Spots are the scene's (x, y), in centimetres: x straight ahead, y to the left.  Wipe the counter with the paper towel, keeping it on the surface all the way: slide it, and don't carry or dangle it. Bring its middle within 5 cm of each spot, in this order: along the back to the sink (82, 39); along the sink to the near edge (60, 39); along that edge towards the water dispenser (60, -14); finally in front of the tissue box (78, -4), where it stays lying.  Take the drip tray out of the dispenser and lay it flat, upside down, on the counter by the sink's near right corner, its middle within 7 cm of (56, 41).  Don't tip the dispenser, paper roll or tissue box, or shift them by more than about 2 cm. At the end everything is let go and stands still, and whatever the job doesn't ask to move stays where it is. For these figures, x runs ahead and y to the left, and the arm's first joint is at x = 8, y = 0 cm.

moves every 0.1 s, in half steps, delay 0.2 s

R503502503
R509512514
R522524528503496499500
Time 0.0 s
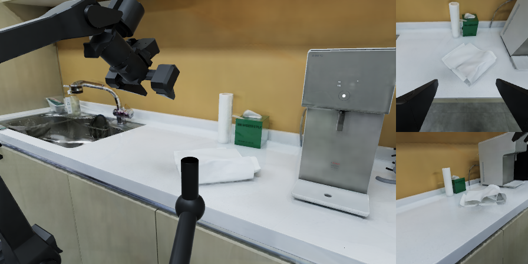C517 R477529413540564565585501447087

R532536540504494500500
R540548547504494500500
R545560551505494498500
R549568551505494498500
R552578550505492498500
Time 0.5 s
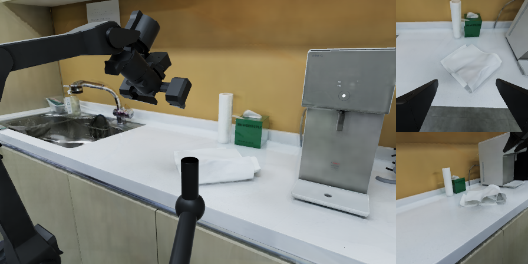C517 R484538421538563568587502450087

R550582543506492496500
R547588535506492496500
R543588527506492496500
R538586519506492496500
R532578510507492494500
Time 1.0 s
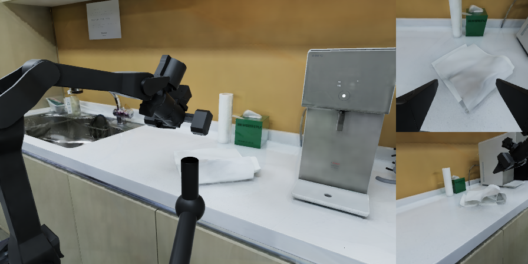C517 R496559432535558574590502456087

R526572506506492496500
R520564499506494496500
R514552497504494495500
R510538497
R505522498
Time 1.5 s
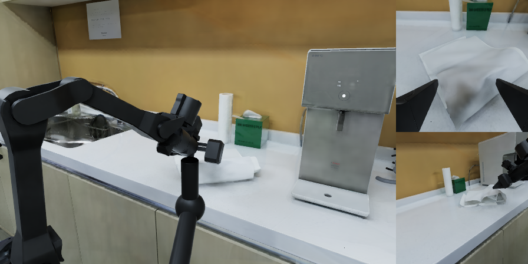C517 R502578433532553579592502462087

R503508497
hold
hold
hold
hold
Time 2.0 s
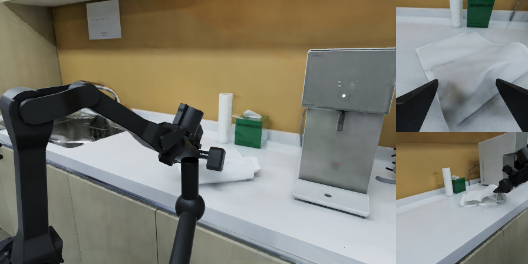C517 R503582433531552579593501463087

R503506510503498499460
R504514519503498499460
R503518525503498499474
R502512522
R505518515502500501511
R505522510
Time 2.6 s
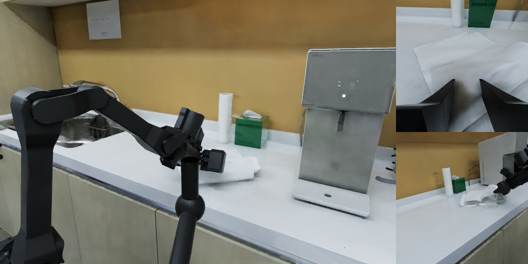C517 R504584436531551580593501464042

R501528509
R500522506
R500520504
R502522501
R500520500
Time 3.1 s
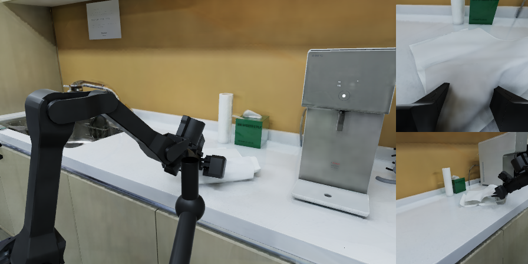C517 R504590438530551581593501464045

R501520498
R499520497
R499520497
R498518499
R499518497
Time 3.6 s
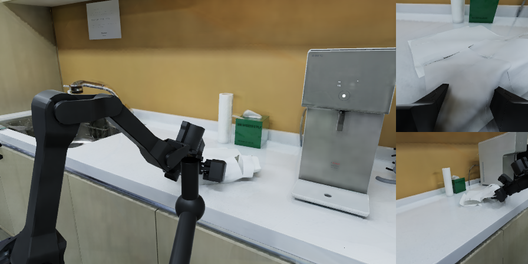C517 R505593439531549581593501464045

R499518497
R499518497
R499518497
R496518499
R496520499
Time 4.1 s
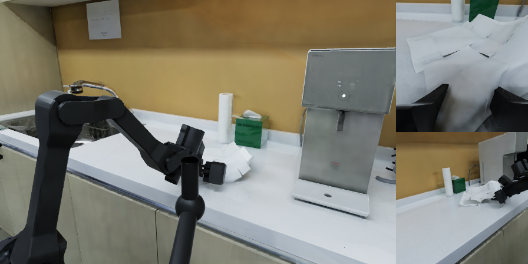C517 R505594439531549582593500464045

R499518497
R500520496
R497522497
R497522497
R497524497
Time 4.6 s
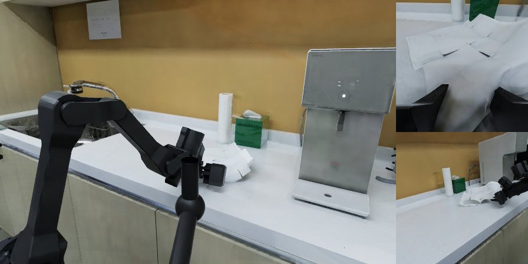C517 R505596439531548582594500465045

R497526497
R498522495
R498518495
R495520496
R495520496
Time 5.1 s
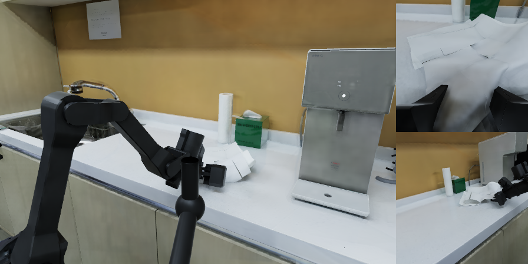C517 R505596440531547583594500465045

R496518494
R495518496
R496520494
R496518494
R496520494
R498518495
R498518495
R495518496
R495518496
R496520494
R498518495
R498518495
R498520495
R496520494
R496518494
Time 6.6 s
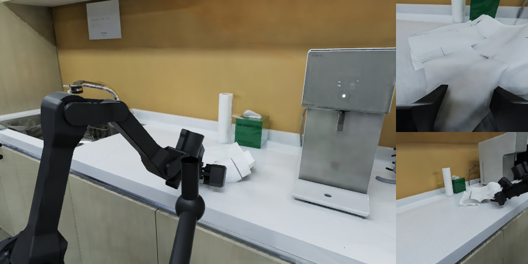C517 R505596440531546583594500465045

R496520494
R498518495
R496520494
R498518495
R496520494
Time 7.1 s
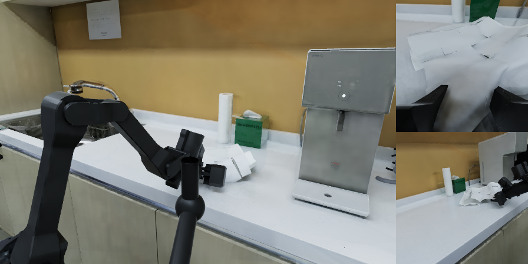C517 R505596440531546583594500465045

R498518495
R498518495
R496518494
R495518496
R496520494
R496518494
R496520494
R496520494
R496520494
R496518494
R498520495
R496520494
R496520494
R490516505
R482512512497498503500
R478512519
R475512520497496503500
R474512522497496503500
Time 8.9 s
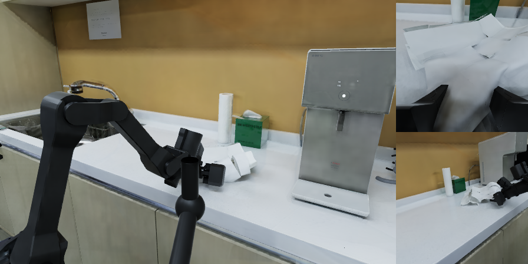C517 R504596441532547582593499464045

R475514520
R476514523497496503500
R477516521497496503500
R474514522499494504500
R474514522
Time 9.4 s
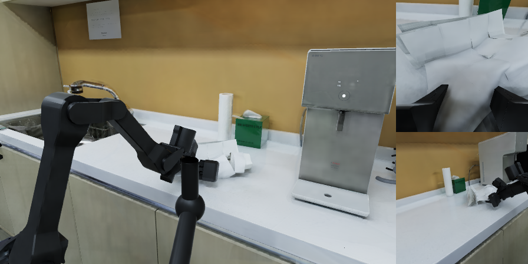C517 R500596447530547583594499466045

R475516520497496503500
R474514522
R482514512
R482514512497496501500
R480516518
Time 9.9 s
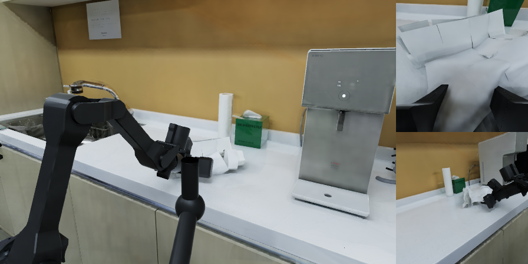C517 R495596453528547584595499469045

R475512525497494501500
R476514523497496503500
R478514519497496503500
R475516520
R477514521497496501500
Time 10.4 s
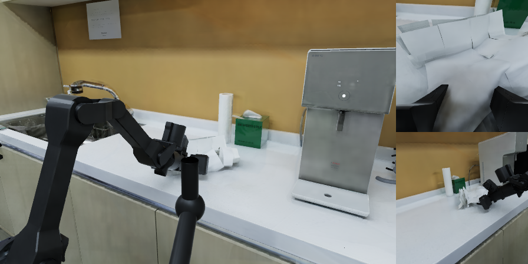C517 R491596458526546585596499472045

R477514521
R477514521497496503500
R474516522497496503500
R474514522497494503500
R475516520497496503500
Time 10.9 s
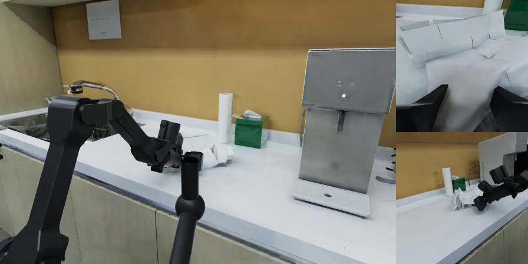C517 R487596464523546586597499474045

R475514520497496501500
R477514521
R474516522497494503500
R477516521497496503500
R477514521497496501500
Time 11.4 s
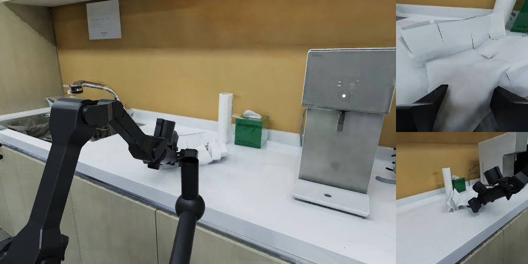C517 R482596470521545587597499477045

R477512521
R475514520497496503500
R475516520497494503500
R479518520
R481514521
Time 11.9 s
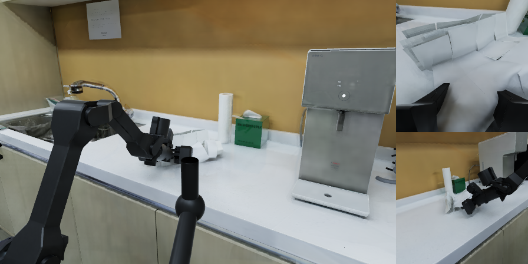C517 R476595476517545588598500481045

R479516520497498501500
R478518519
R479518520496496500500
R477518521496494500500
R477516521497494501500
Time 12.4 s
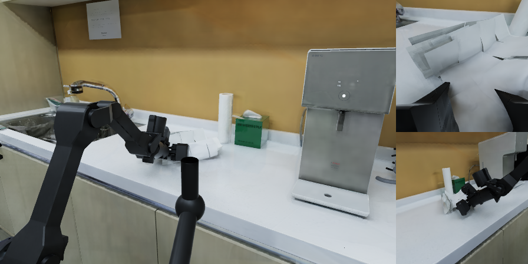C517 R473595482516544588598499482045

R475518520497496503500
R475518520
R475518520496496500500
R477516521497494501500
R475518520497494501500
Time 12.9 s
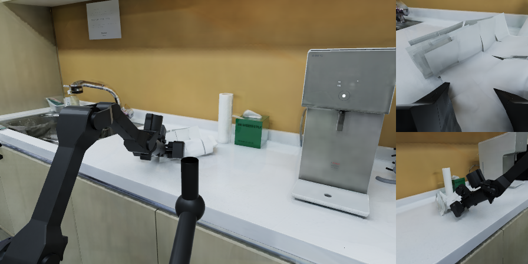C517 R468595488514544589599499485045

R477518521
R477518521496496500500
R477518521496496500500
R475516520496496500500
R475516520497496501500
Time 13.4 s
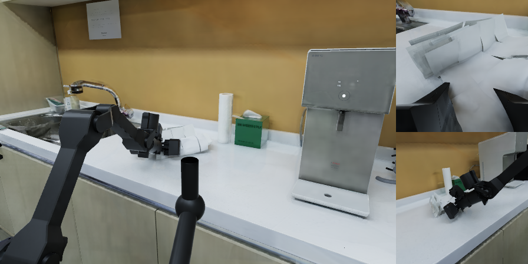C517 R464595494511543590599499488045

R475518520
R477520521497496503500
R475520520495494502500
R478518519496494500500
R475518520
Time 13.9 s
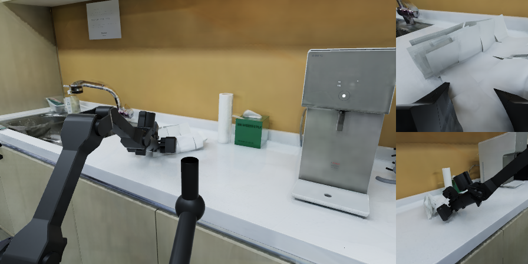C517 R459595500509542590600499491045

R475516520497496501500
R477518521
R477518521497496501500
R474516522
R477518521497496501500
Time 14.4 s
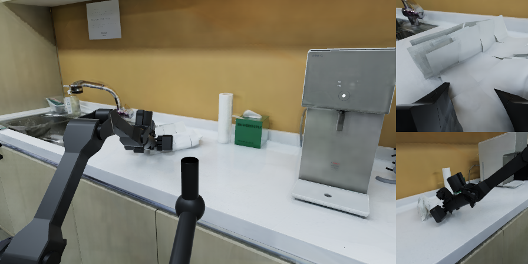C517 R455595506506542591600499494045

R478518519
R483518511
R484520509496496500500
R484518513
R482518514
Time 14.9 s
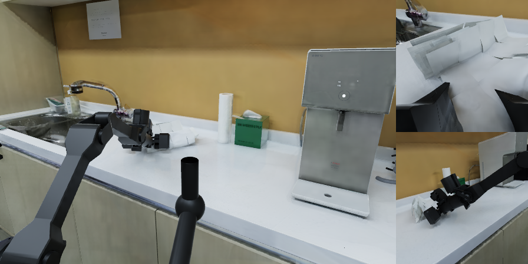C517 R451595510504541591600500496045

R484518513496496500500
R485520511
R486518509
R486518508
R484520507497496501500
